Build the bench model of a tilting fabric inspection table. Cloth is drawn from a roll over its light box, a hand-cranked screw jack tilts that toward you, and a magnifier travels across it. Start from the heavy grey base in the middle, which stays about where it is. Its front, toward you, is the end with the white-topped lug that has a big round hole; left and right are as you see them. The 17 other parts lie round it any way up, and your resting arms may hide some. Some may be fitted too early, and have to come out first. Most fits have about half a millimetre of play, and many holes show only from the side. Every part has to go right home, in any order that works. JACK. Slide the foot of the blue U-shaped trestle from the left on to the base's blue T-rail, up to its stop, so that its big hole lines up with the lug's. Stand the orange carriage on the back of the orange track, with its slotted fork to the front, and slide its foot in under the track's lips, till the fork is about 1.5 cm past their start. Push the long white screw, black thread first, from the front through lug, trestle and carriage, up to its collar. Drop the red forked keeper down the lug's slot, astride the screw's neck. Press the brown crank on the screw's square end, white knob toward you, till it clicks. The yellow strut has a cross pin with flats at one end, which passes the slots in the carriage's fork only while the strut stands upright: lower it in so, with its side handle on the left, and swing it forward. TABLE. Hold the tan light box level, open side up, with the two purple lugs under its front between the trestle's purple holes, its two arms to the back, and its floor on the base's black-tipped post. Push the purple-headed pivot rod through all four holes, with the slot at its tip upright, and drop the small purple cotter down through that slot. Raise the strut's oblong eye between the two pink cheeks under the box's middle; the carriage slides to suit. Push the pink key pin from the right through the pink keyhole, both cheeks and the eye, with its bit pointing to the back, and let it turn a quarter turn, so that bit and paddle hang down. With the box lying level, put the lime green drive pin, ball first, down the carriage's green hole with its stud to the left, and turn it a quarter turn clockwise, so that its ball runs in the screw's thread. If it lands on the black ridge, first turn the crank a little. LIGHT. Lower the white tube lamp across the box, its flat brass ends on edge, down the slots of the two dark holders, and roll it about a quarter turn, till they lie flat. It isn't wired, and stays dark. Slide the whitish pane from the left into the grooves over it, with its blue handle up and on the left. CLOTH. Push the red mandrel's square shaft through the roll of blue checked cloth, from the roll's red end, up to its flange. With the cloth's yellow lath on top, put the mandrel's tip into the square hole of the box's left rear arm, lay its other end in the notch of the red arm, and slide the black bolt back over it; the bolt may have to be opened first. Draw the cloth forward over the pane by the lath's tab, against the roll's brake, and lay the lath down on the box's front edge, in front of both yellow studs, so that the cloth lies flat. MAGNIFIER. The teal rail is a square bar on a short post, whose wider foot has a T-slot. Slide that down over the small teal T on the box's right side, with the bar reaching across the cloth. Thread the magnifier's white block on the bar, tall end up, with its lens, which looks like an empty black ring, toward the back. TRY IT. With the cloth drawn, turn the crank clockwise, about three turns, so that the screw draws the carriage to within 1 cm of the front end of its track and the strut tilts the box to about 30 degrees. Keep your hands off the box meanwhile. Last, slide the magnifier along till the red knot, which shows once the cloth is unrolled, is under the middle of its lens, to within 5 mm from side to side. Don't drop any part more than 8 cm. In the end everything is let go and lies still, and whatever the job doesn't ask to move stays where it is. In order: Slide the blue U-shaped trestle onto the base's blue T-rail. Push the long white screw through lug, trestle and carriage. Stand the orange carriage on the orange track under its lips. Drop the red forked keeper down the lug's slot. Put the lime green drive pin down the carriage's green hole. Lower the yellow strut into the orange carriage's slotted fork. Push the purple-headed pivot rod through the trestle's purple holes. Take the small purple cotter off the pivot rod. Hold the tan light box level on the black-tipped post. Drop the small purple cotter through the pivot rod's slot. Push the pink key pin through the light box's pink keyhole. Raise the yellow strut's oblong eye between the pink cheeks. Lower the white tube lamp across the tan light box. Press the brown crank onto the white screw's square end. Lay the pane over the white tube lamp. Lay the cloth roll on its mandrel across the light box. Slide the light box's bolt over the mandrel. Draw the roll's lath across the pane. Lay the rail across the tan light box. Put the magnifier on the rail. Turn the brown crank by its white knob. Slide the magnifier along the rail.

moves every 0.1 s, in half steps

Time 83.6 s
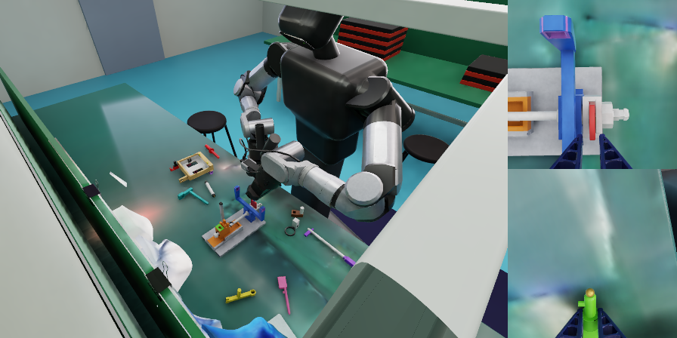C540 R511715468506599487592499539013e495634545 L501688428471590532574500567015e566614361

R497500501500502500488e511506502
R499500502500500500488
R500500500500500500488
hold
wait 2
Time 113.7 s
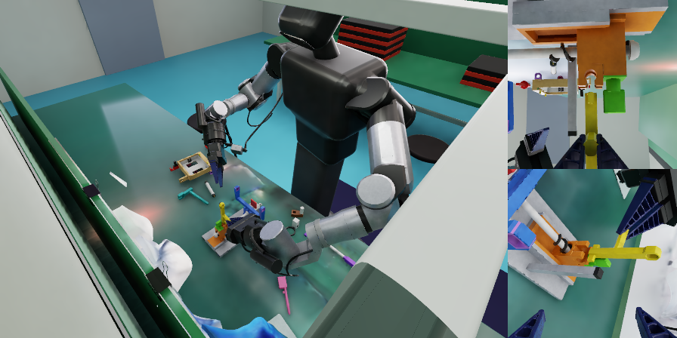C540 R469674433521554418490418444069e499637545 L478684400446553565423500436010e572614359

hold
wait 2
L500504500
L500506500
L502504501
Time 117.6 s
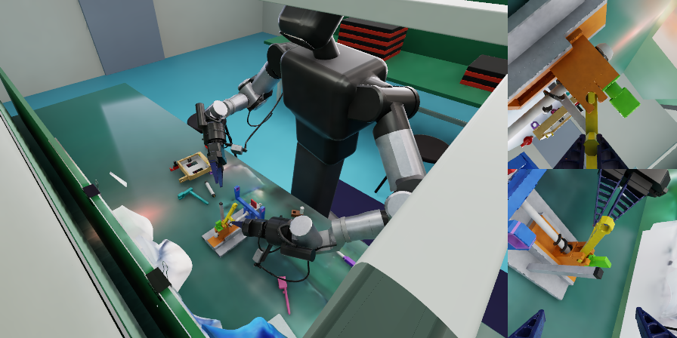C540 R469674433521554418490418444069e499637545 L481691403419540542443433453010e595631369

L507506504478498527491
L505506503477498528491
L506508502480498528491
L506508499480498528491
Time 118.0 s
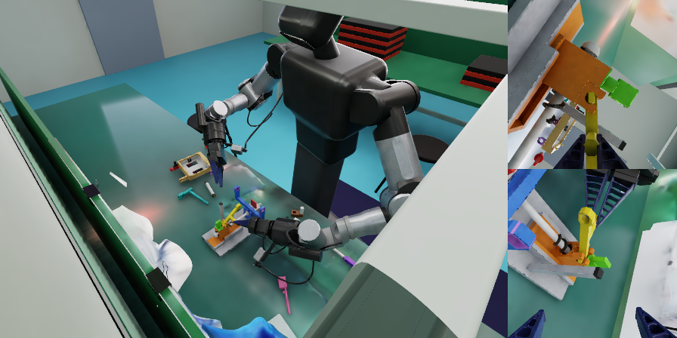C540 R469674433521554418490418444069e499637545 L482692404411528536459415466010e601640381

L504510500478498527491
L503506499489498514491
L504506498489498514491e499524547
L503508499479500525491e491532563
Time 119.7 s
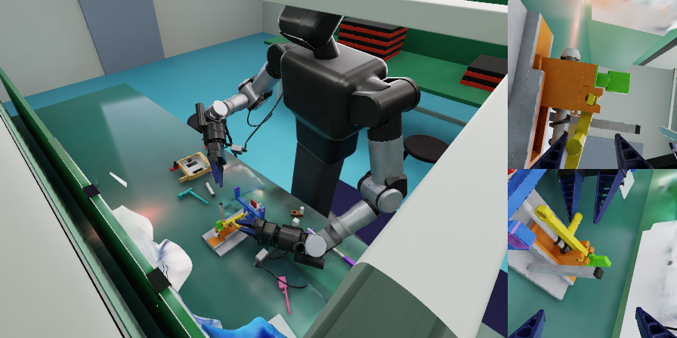C540 R469674433521554418490418444069e499637545 L483695405405508531488401489038e598650400

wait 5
L511498486
L523496475
L540496459493500496500
L551492454488502497500
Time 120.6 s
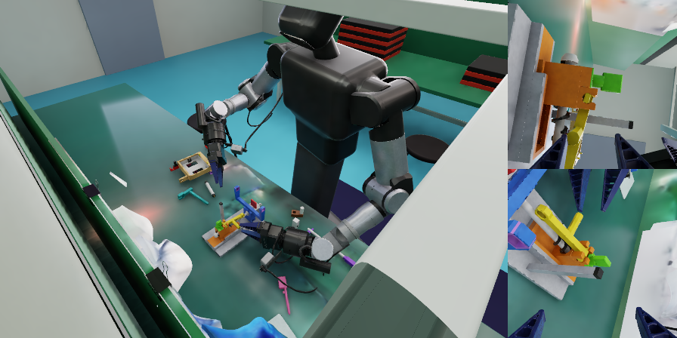C540 R469674433521554418490418444069e499637545 L489693399405509531487401492038e602649397

L533494471491502499500
L523494493482504495500
L525490502468506494500
L531490500464510494500
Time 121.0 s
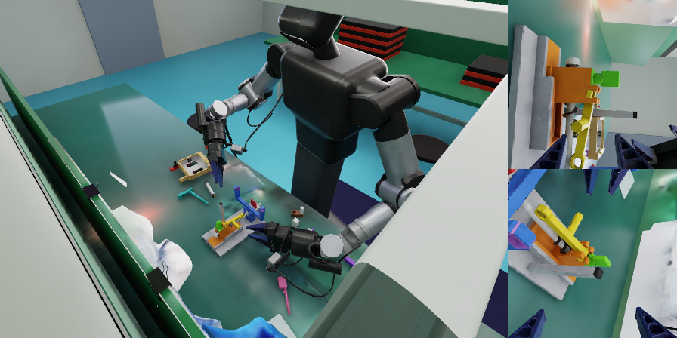C540 R469674433521554418490418444069e499637545 L494692395407518532484402510038e610644393

L531490503467512493500
L532490502467512493500
L533490504467514493500
L530486505467514493500
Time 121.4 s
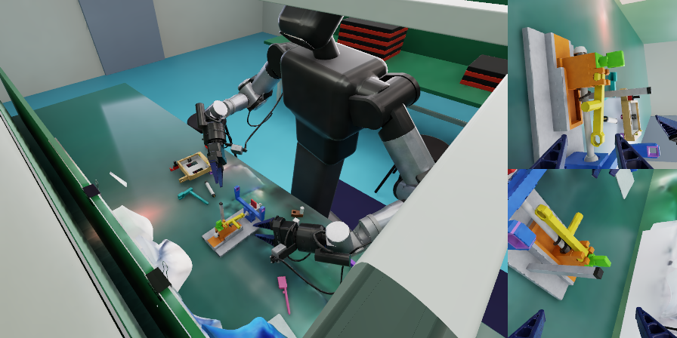C540 R469674433521554418490418444069e499637545 L501690395411531534481409536038e618637386

L529484507465514495500
L530482509465514495500e529454469
L531480510467514493500
L532476513467516496500
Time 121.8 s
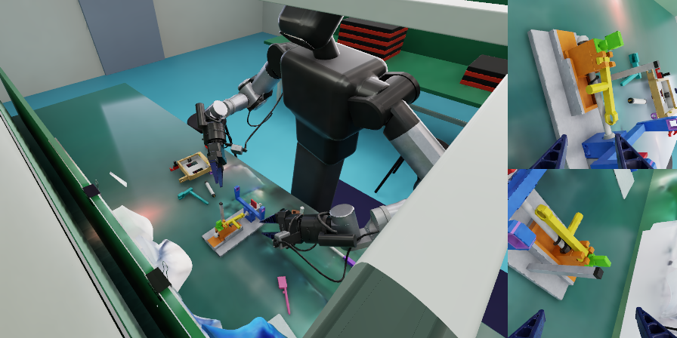C540 R469674433521554418490418444069e499637545 L506686395416544532483422561038e624625378

L535476515467516496500
L541476517467516496500
L545474519466518497500
L556478519468520498500e527434487
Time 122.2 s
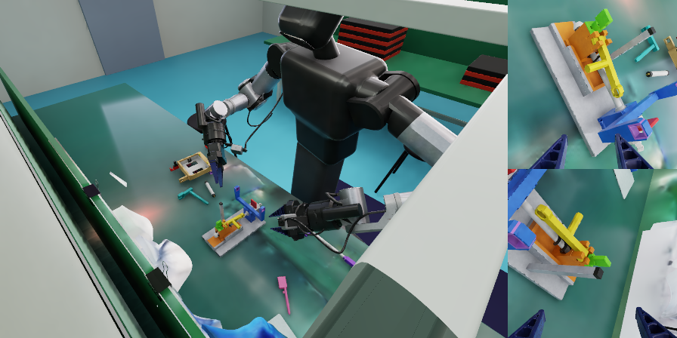C540 R469674433521554418490418444069e499637545 L515681397421554529490441580038e627609369

L564480519472522499500e533438500
L569488511475522498500
L571490507476522501500
L556496505484514499500
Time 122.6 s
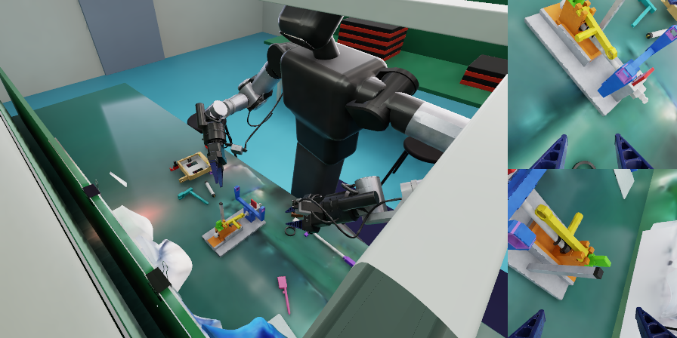C540 R469674433521554418490418444069e499637545 L528678398425559530503458591038e629593365

L559504504489514498500
L568504501487520501500e427394451
L574508502490522501500e439416466
L580506497488526504500e460434484
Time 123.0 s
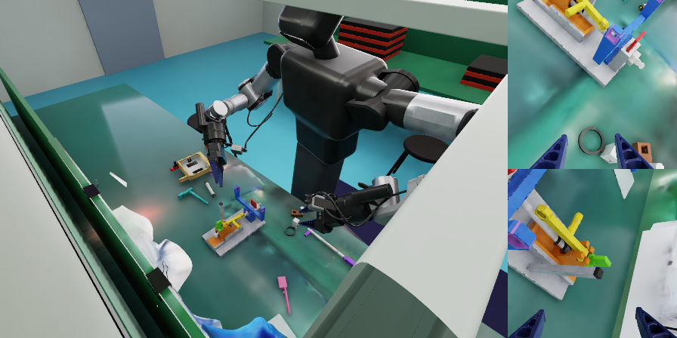C540 R469674433521554418490418444069e499637545 L540679398428561534516467593038e621578360

L582514490487524501500
L575516486488520500500
L570518483488520500500
L574522481488520500500
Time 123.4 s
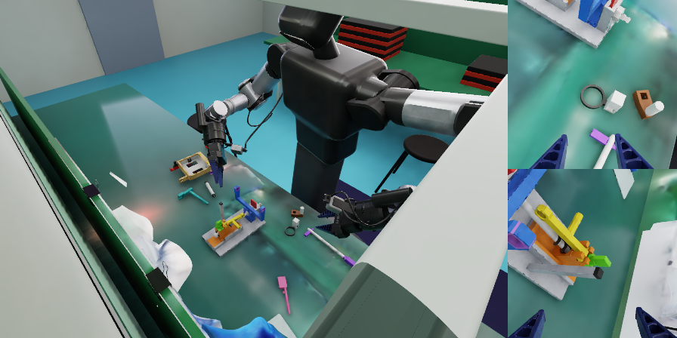C540 R469674433521554418490418444069e499637545 L555681396433563540532476592038e618572359

L571522478488520500500
L568524475488522500500
L566526471488522500500
L560526469490520501500
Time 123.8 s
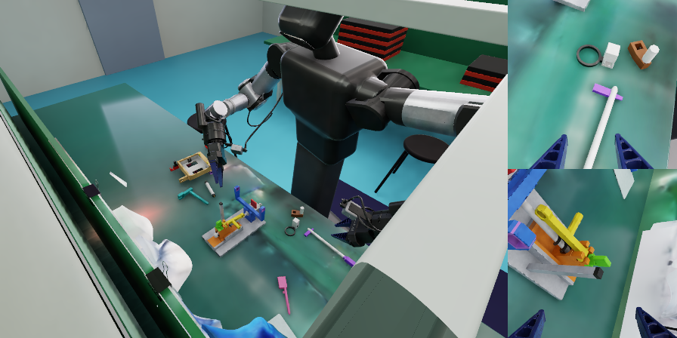C540 R469674433521554418490418444069e499637545 L568686390439566545548485586038e619572360

L556526467490520501500
L555528462487522501500
L549524465488520500500
L545526462490520501500
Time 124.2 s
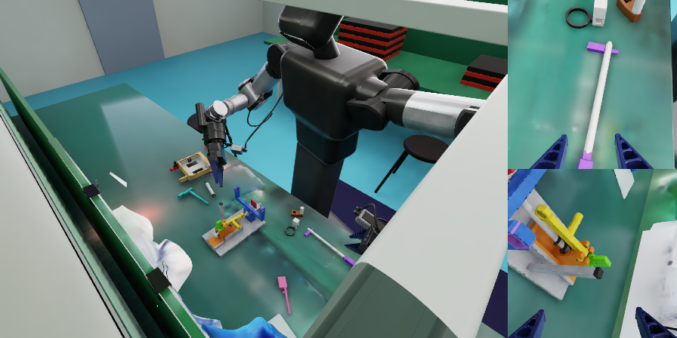C540 R469674433521554418490418444069e499637545 L578691383446569549561492579038e621575360

L542528460490522501500
L536526461490518501500
L523516475494512501500
L516522486497508501500
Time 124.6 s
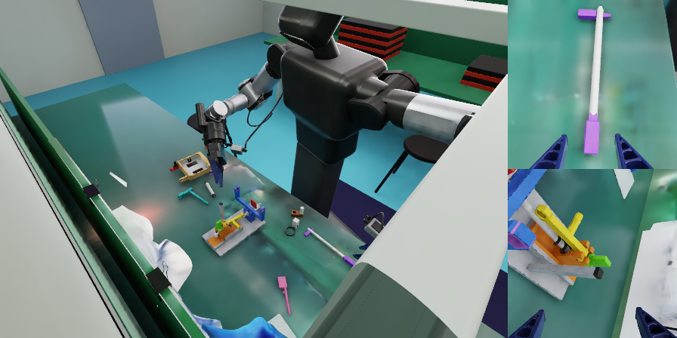C540 R469674433521554418490418444069e499637545 L584696377452571551571498571038e622580360

L510526492497508501500
L508524495500506500500
L506518494500504500500
L508514495500504500500
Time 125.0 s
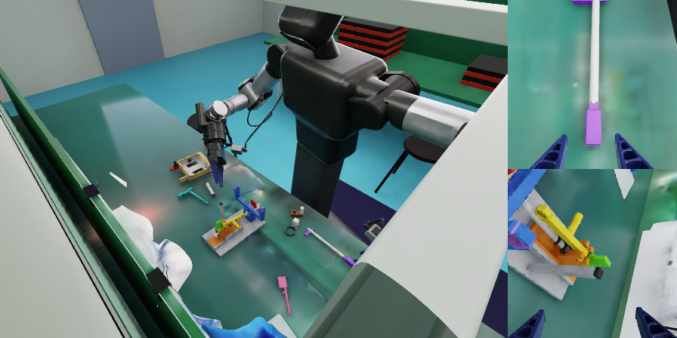C540 R469674433521554418490418444069e499637545 L585701375453572552573499568038e623586360

L506512499500504500500
L506512499
L506510499500502500500
L507510500500504500500
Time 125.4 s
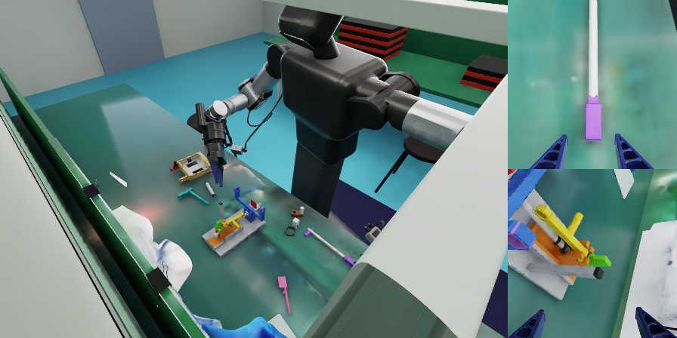C540 R469674433521554418490418444069e499637545 L586703375454572553575499566038e623588361

L506510499
L504506500
L503502502
L502500504
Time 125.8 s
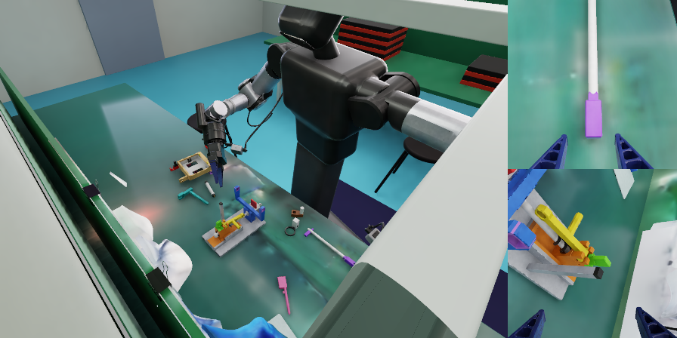C540 R469674433521554418490418444069e499637545 L586704374455572553575500566038e623590361

L502500504
L503500502
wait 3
L495516508
L491530514
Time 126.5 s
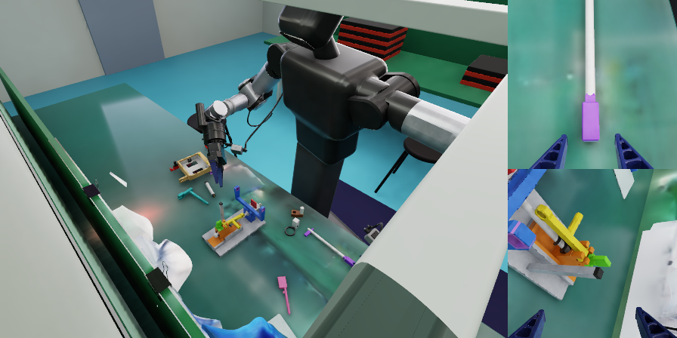C540 R469674433521554418490418444069e499637545 L586706376455571553576499565038e623591361

L491530511
L496516502
L496514502
L495516504
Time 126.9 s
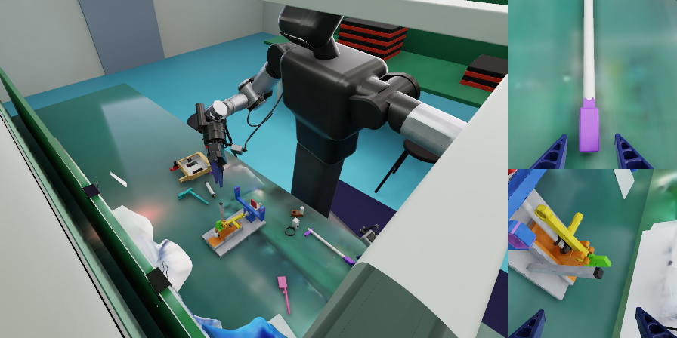C540 R469674433521554418490418444069e499637545 L585710377455571553576499565038e623595362

L495516504
L496514502
L497512501
L497510501
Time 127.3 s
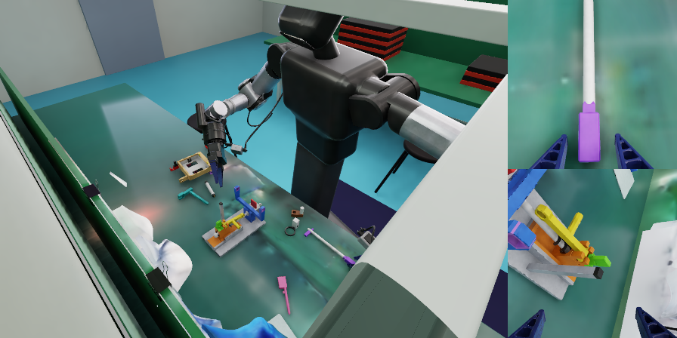C540 R469674433521554418490418444069e499637545 L584713378455571553576499565038e623598362

L497512501
L496512502
L497506501497500501462
L501502498497500501462
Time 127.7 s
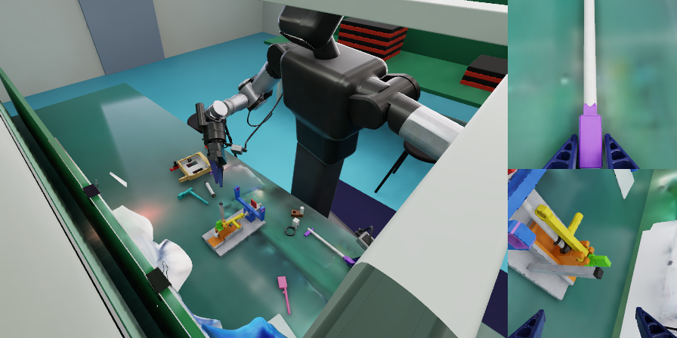C540 R469674433521554418490418444069e499637545 L583715379455572553576500565019e623599362

L503500499500500500478
L501500498500500500486
L499500497500500500486
L498500499500500500486
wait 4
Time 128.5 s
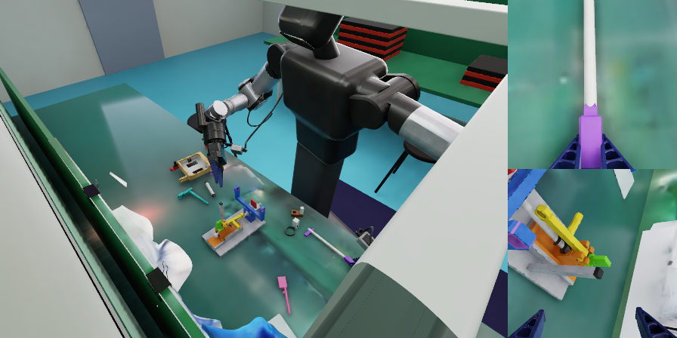C540 R469674433521554418490418444069e498637545 L583714379455572553576500565016e623598362

R503492492498498506460 L500476500
R506484483499496513460 L500452500
R511478476500494519474 L484442506494502501490
R510474473499490523493 L466444516493504503490
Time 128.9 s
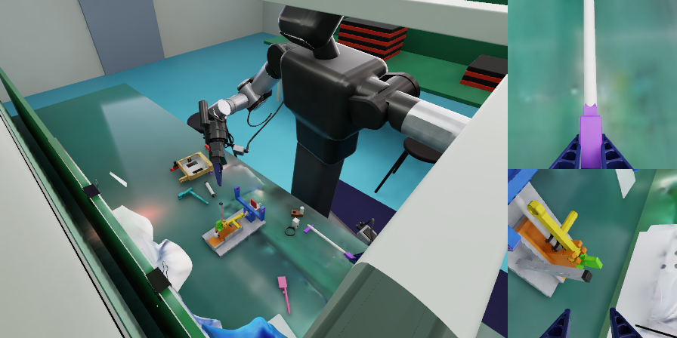C540 R470671430518556419501417444031e498637544 L581705379455573551576502565016e623589360

R510472473501488524500 L460440522494504506490
R506482483500494514500 L477462514
R510484485501492513500e500510481 L473468516496504502490
R509484482504488517500e497510475 L459458516491506506490
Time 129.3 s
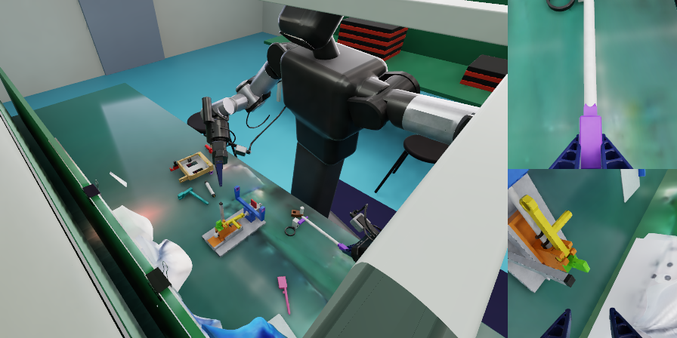C540 R472668426516559421515419443030e496637541 L574697381453574549578508562016e620579359

R509474475502486520500 L448448522490508508490
R505482484500490514500 L472468518495504504490
R510486485500490514500 L467468515496506507490
R511486483501486517500 L458462514491508506490
